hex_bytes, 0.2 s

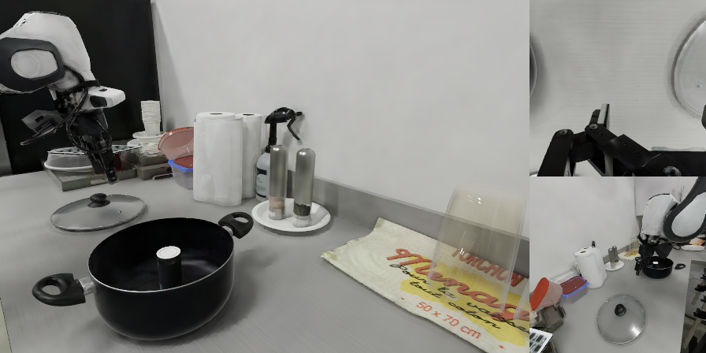R -364 233 691, 11 98 15, -69 -3 72, 84. Camera 397, 1 30 95, 100 -2 0

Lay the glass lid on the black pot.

7F99458188078607FB005
